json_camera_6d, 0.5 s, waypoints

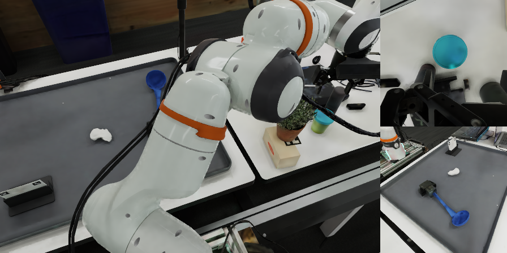R 458 -108 984, 2 65 76, -100 -1 4, 88. Camera 869, 0 -64 -77
{"arm": {"position": [0.458, -0.108, 0.984], "rotation": [-0.039, 0.761, -0.648, -0.999, -0.014, 0.044], "gripper": 0.088}}

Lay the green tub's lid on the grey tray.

{"arm": {"position": [0.471, -0.079, 1.023], "rotation": [-0.011, 0.769, -0.639, -1.000, -0.006, 0.009], "gripper": 0.088}}
